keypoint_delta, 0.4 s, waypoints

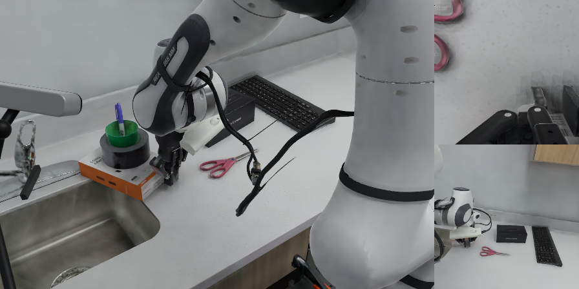R -109 625 791, -7 100 3, -51 -1 -86, 16. Camera 645, 0 56 83, 100 0 0

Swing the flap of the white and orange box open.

R489509506502500505498500497
